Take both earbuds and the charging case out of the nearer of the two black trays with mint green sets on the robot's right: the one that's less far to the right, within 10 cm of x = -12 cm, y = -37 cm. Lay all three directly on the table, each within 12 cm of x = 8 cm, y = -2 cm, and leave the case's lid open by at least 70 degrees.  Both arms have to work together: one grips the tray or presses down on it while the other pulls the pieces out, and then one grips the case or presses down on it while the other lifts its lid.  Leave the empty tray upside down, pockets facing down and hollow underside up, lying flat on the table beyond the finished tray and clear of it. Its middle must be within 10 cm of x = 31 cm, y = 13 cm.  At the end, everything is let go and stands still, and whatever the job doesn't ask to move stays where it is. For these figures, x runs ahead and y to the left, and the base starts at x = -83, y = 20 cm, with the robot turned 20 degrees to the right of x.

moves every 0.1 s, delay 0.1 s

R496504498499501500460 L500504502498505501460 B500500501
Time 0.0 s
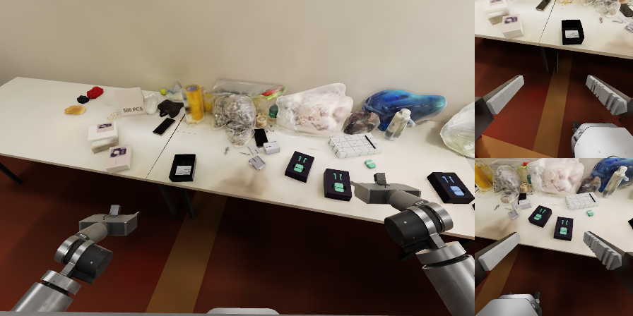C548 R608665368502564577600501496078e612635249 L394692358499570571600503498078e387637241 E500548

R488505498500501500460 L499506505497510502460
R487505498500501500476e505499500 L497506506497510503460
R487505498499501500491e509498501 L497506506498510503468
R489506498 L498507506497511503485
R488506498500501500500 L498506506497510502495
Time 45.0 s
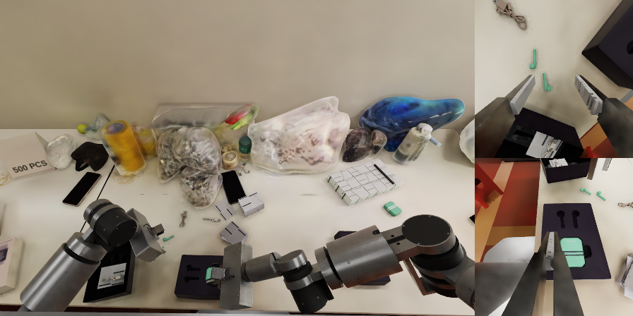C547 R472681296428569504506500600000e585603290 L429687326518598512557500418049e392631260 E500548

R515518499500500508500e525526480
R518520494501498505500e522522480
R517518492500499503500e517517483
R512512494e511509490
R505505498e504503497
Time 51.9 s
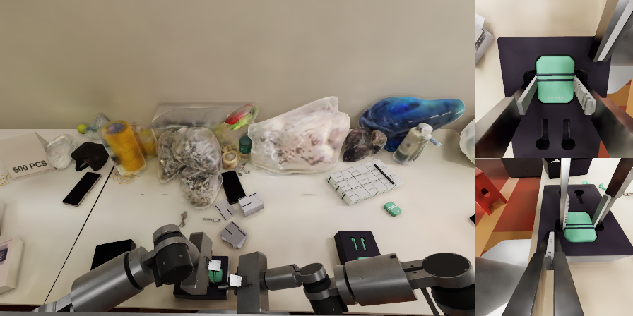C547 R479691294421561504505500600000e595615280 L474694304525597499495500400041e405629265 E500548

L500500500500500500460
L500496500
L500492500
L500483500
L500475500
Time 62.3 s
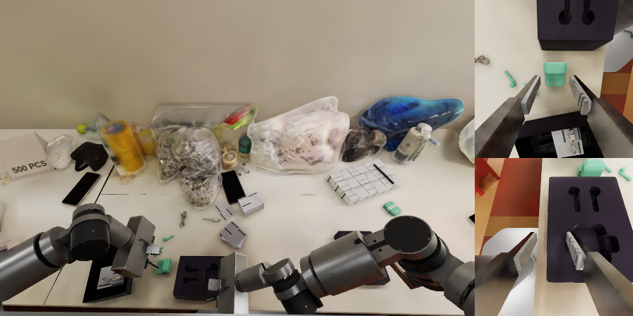C547 R471690290439579502503500600036e573598290 L430684313526597499497500400036e364621271 E500548

R500503500
R500503500
R500502500
R499502499
R500503499
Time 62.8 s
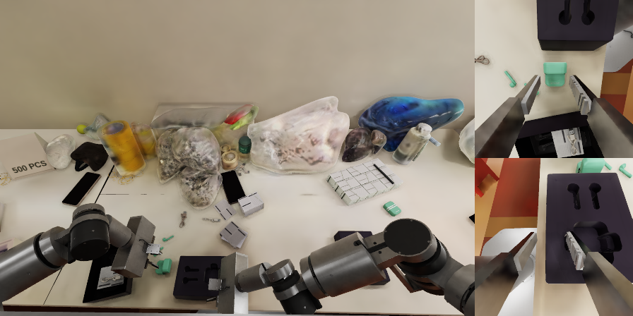C547 R472691291439579503504500600036e573599290 L430684313526597499497500400036e364621271 E500548

hold
R500502500
R500502500
R500502500
R500503500
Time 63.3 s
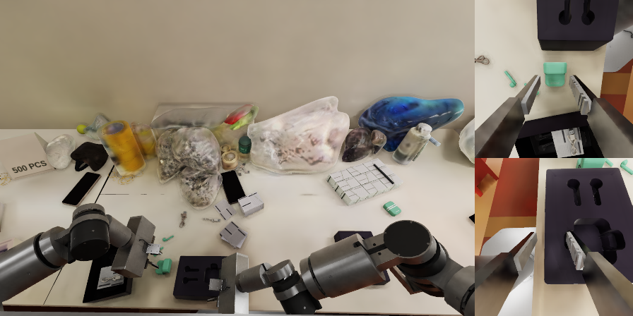C547 R472693291439579503504500600036e573600289 L430684313526597499497500400036e364621271 E500548

R499503500
R499502499
R500502499
hold
hold
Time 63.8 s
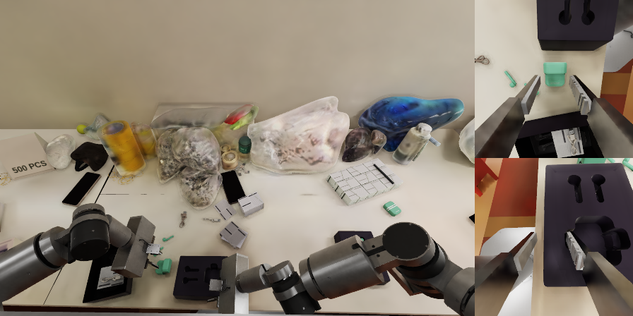C547 R472694291439579503505500600036e572600288 L430684313526597499497500400036e364621271 E500548

hold
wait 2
R500501500500499500464
R500501500500499500464
R500500500500500500477
R500500500500501500477
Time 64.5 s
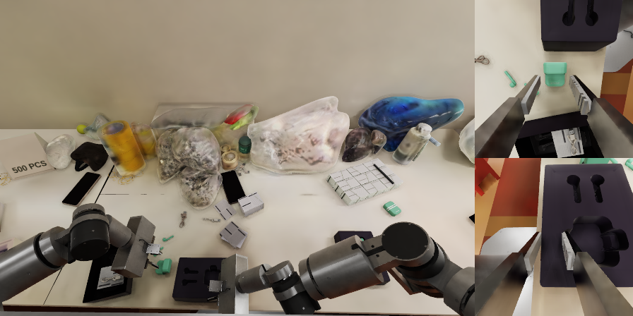C547 R472694291438579502503500600024e572600289 L430684313526597499497500400036e364621271 E500548

R500500500500501500477
R500494500
R500488500
R500485501
R500484501
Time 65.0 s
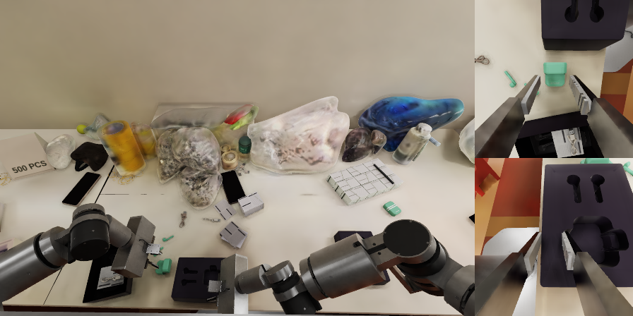C547 R471691290439579502503500600024e573599290 L430684313526597499497500400036e364621271 E500548

R500484501
R500484501
R500491501e506502501
R500498501e504506498
hold
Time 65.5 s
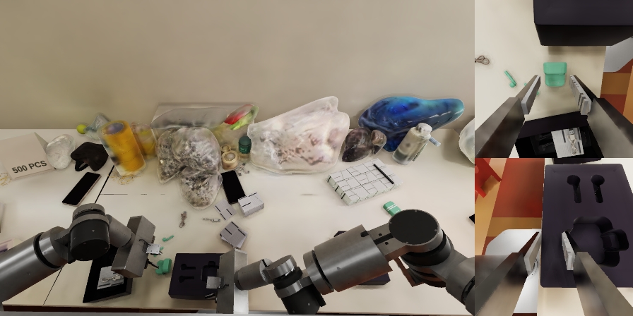C547 R471684290439579502503500600024e577598292 L430684313526597499497500400036e364621271 E500548

hold
hold
R505491511501502508490
R510482522502504515490
R515481526503506516490
R515481525503506516490
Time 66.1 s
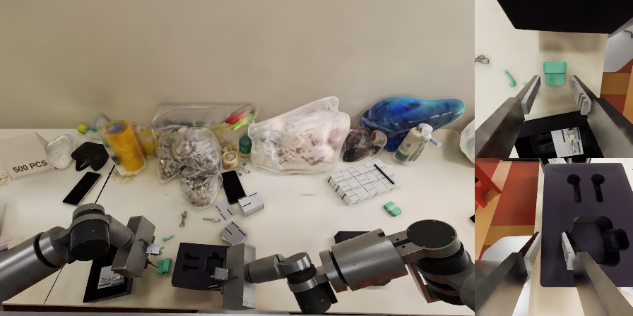C547 R474679297428569507508498600024e588604289 L430684313526597499497500400036e364621271 E500548

R515482525502506516490
R514482525502505517490
R515482524503505517490
R515481524503506516490
R514480524502506516490
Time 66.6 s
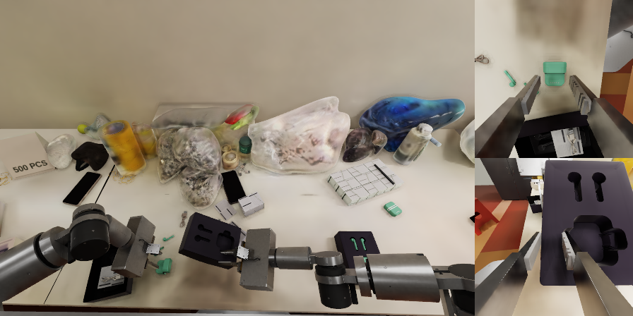C547 R483666312410539520520497598024e606618274 L430684313526597499497500400036e364621271 E500548

R514480524502506517490
R514481524502505517490
R514481523502505516490
R513480523503505516490e487511480
R513480524503506517490e481510482
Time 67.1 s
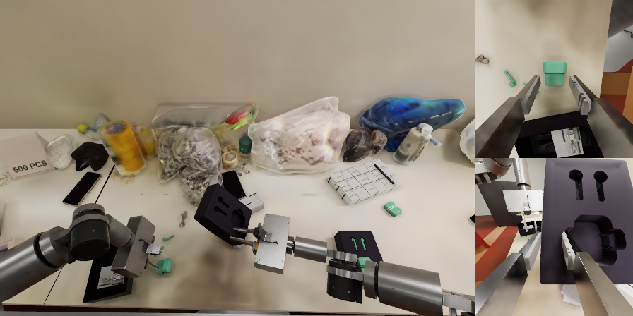C547 R492655326405509531531499595024e608623264 L430685313526597499497500400036e364621271 E500548

R506489510480504516490
R501496501457501516490
R500501500454499514490
R501501501453500515490
R501501501454500515490
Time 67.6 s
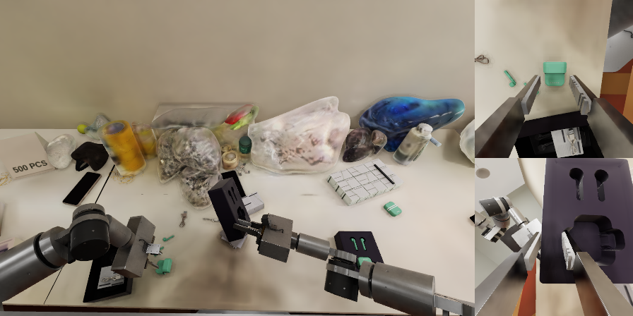C547 R493652328406500533524569568024e605624264 L430684313526597499497500400036e364621271 E500548

R501501500454500515490
R501500501453500515490
R500501500453500514490
R501501501454500514490
R501501501454500515490
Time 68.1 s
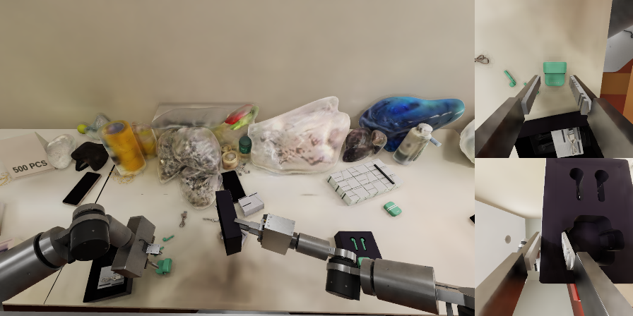C547 R493652328406500533498600493024e607621268 L430684313526597499497500400036e364621271 E500548

R501500501454500515490
R501500500454500515490
R501501500453500515490
R500501501453500515490
R500500501454500514490
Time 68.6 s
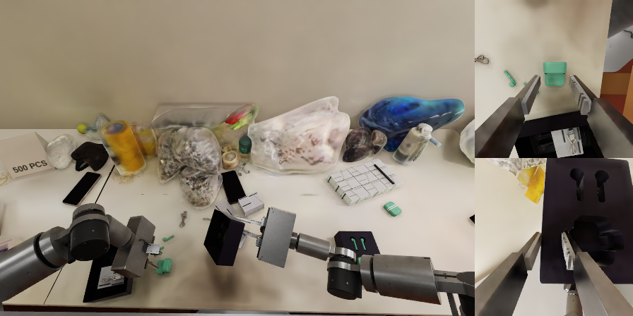C547 R493653328406500533470541414024e609618274 L430684313526597499497500400036e364621271 E500548

R501500500454500514490
R501500501475501508490
R500500501497500501490
Re499497504
hold
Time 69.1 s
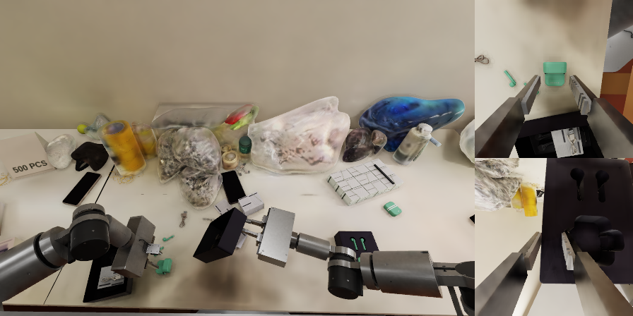C547 R493652328406500533467500406024e609616277 L430684313526597499497500400036e364621271 E500548

hold
hold
L503498499499501498500e502500501
L514493498497503494500e507502502
L527485498494506488500e515504504
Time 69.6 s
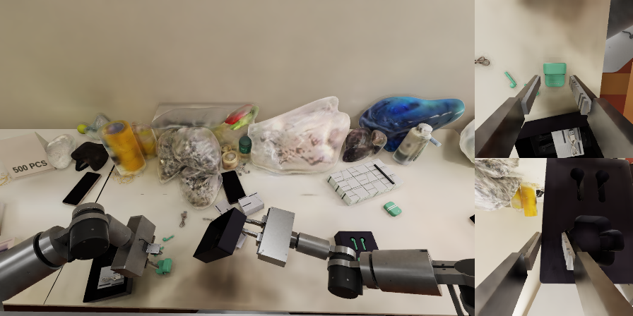C547 R492652328406500533467500406024e609615278 L433683312529595496495498400036e366622271 E500548

L539475496492508481500e520505505
L548465496493509476500e524505505
L552455497495510472500e526504505
L551447498497510470500e526503505
L544447500498508472500e524502504
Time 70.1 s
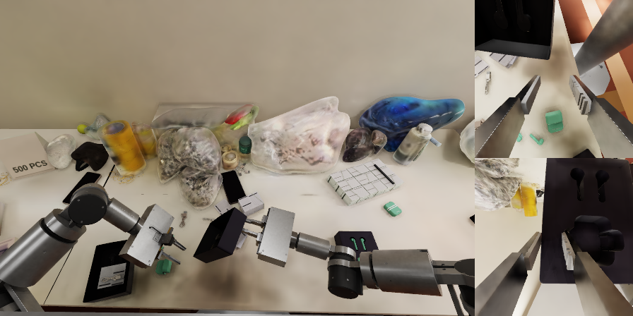C547 R493652328406500533467500406024e609615278 L455666310563575479475493403036e376624273 E500548

L532455501500506477500e519501503
L518471500501503486500e511501501
L506490500500501495500e504500500
L501498500
hold
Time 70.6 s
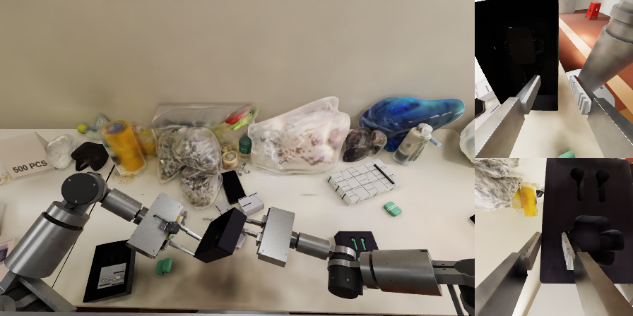C547 R493652328406500533467500406024e609615278 L466650310579555473467500406036e384624274 E500548

hold
hold
L509506497498500500500e506500501
L524515492494502501500e516500505
L526516491494503501500e518499506
L513507495497502500500e509500503
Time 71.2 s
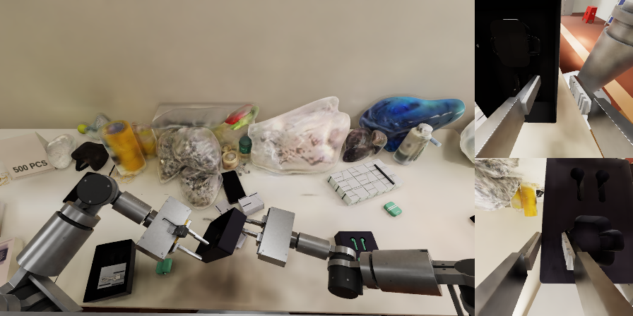C547 R493652328406500533467500406024e609615278 L474654307578553467465494407036e387624275 E500548

L503501499
hold
hold
hold
L500500500500500500465
L500500500500500500465
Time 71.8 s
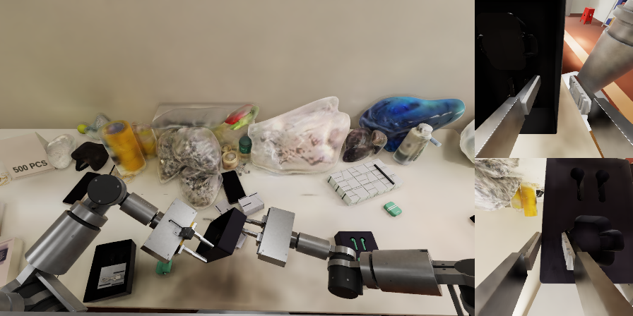C547 R493652328406500533467500406024e609615278 L474655307578553466464493407015e389624275 E500548

L500500500500500500486
hold
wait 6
R500500500500500500514
R500500500500500500513
R500500500500500500506
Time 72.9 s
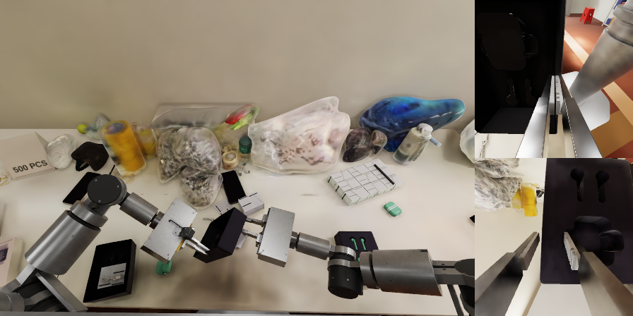C547 R493652328406500533467500406038e609615278 L474655307578553466464493407002e389624275 E500548

hold
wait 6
L497495501
L494490502
L489479504
L484469506
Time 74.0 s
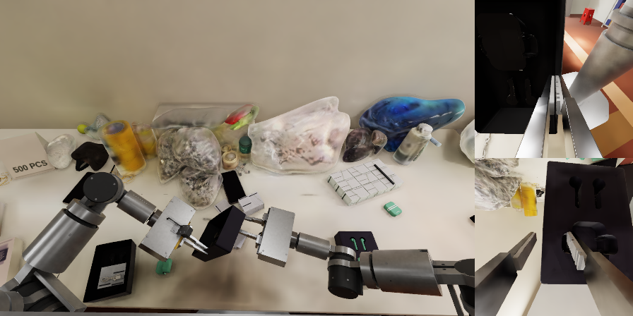C547 R493652328406500533467500406037e609615278 L473651308578553466464493407002e388624276 E500548

L491482505
L498497502
hold
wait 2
L488511506501499506499e492497503
L451537523505497523499e472486515
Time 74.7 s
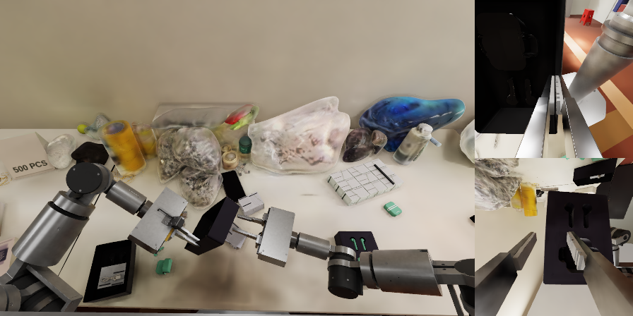C547 R493652328406500533467500406037e609615278 L468646310577554467465493407002e383620280 E500548

L402557546509493541499e451471525
L360553564512488551499e439457528
L340530568514485552499e439450523
L351505557514486544499e450453515
L400493535510490527499e468468506
